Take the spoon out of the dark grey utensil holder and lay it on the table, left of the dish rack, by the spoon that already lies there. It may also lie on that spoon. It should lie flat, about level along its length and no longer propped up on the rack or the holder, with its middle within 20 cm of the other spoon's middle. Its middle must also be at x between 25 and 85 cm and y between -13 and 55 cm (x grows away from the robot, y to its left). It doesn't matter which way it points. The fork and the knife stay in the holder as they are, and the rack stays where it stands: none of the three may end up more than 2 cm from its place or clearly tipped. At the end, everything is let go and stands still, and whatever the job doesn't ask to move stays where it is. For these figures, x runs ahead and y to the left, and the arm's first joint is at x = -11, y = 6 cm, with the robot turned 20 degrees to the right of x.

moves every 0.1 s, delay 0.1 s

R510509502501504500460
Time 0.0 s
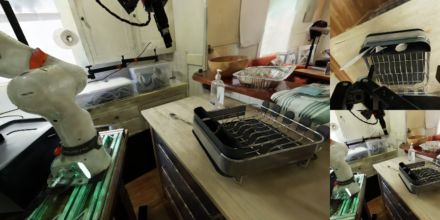C526 R502506371523596486502514599089e370452353

R520517503502509501460
R527524504503516501460
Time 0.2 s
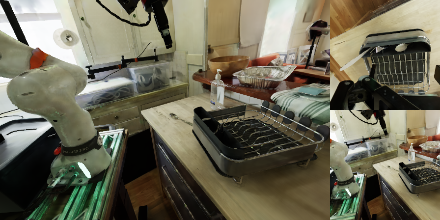C526 R503507372523596486503514599080e371452353

R531527505504521501460
R530528505505525501460
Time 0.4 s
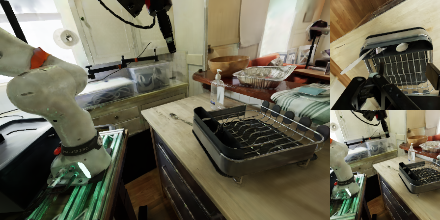C526 R505511372521597485510513599060e374450355

R529525506506526501460
R528524507507527501469
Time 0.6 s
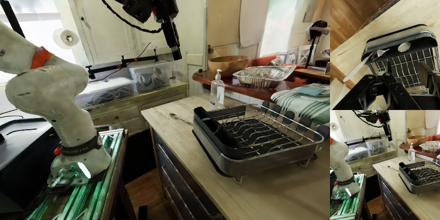C526 R509516372518597485522511597039e379447357

R527523508507527501479
R527524508507527501489
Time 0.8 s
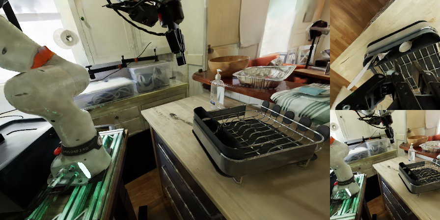C526 R512520372516598485535509593019e383445359

R527526508507527501500
R526527508507527501500
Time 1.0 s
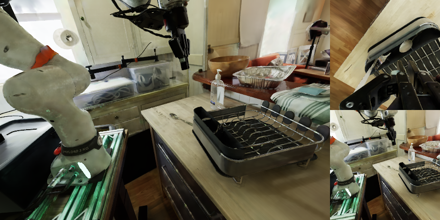C526 R514524373513598486547506588013e388444361

R526529508507527502500
R525530508507528502500
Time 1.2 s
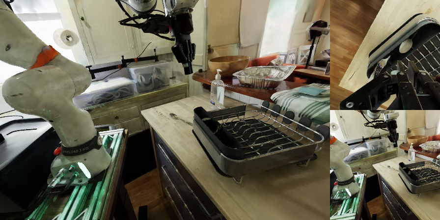C526 R517528373510599487558505581013e393442362

R525530508507528501500
R524531508507528501500
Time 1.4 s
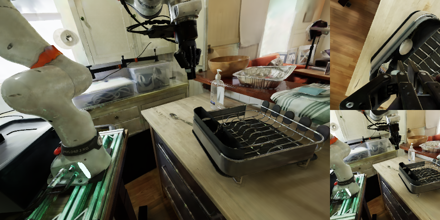C526 R519532374508599488566504575013e397441362

R523531508507527501500
R522532507507527501500
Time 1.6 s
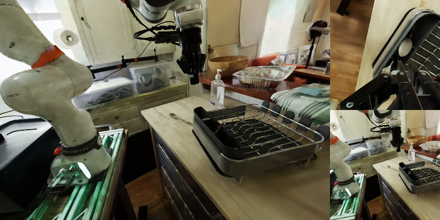C526 R522538374505599490578502563013e404440363

R521532507507527501500
R521533507507528501500
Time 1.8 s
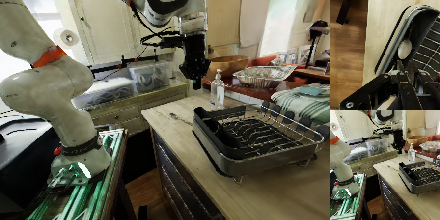C526 R524543375504600492585501552013e409440362

R520534508508528501500
R518535508507523501500
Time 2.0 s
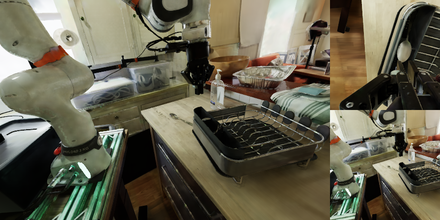C526 R526548375502600494592500540013e414439362

R516533507506518501500
R514529506504514501500
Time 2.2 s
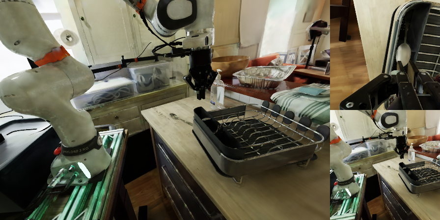C526 R528554375501600497595500530013e419439361

R512524506504511500500
R510515505503507499500
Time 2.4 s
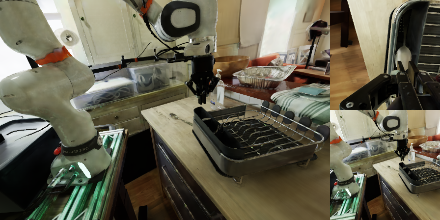C526 R529559376500600499597501524013e423440360

R509512504502504499500
R508510503501503499500
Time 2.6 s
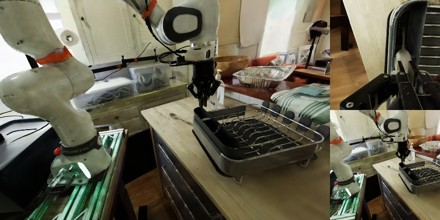C526 R530561376499600500598501521013e426440359

R507509502
R506510501
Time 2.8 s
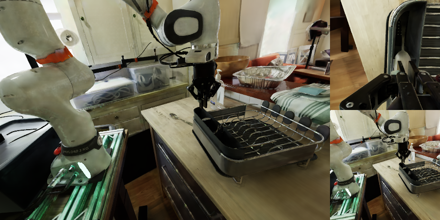C526 R530563377499600500598501520013e427440359

R506510500
R506510499
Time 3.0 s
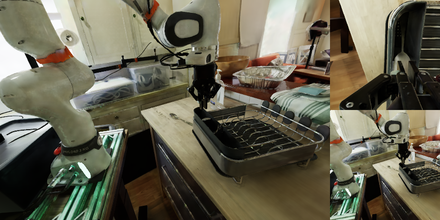C526 R530564377499600501598501519013e428440359

R505509499
R504507498
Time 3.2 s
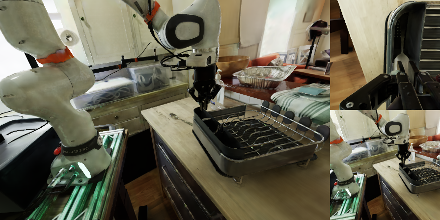C526 R531565377499600502598501519013e429440358

R504504498
R504502497
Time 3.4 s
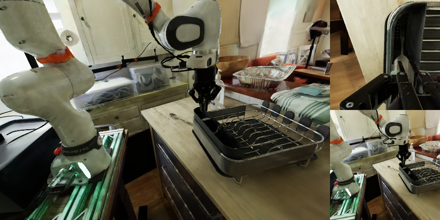C526 R531566378499600502598501519013e430440358

R504501497
R504501497
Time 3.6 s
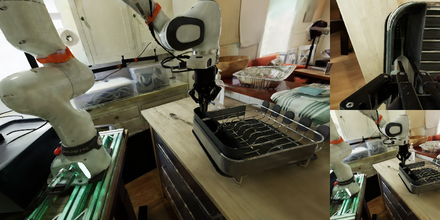C526 R531567378499600502598501519013e431441358

R504501497
R503501497
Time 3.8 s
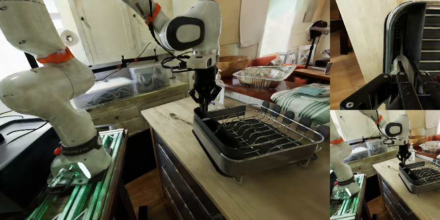C526 R531567378499600501598500519013e431441358

R501501498
hold
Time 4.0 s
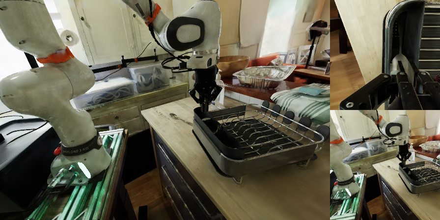C526 R532567377500600501598500519013e431441358

hold
hold
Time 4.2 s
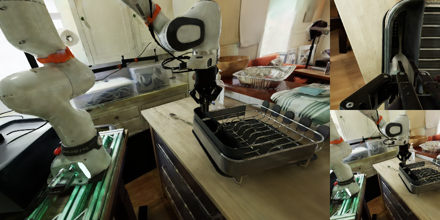C526 R532567377500600501598500518013e431441358

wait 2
R499505506
R499510513
R499519515
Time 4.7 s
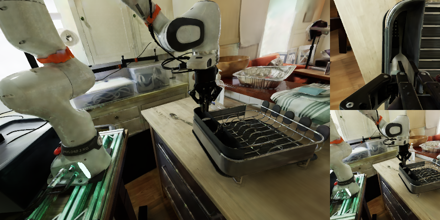C526 R532567377500600500598500518013e431441358

R499524515
R500521510
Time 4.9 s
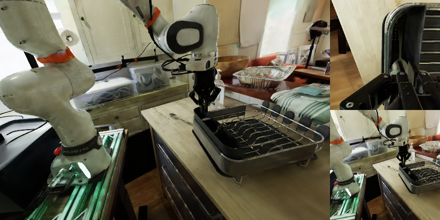C526 R531570380501600500598499518013e433441358

R500520507
R501517505
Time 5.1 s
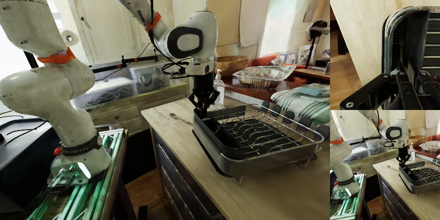C526 R531573381501600500598499518013e435442358

R501515504
R500514504
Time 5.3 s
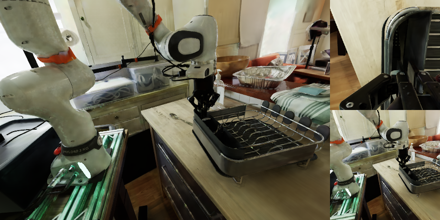C526 R531575381501600500598499518013e437442357

R500512503
R500511503
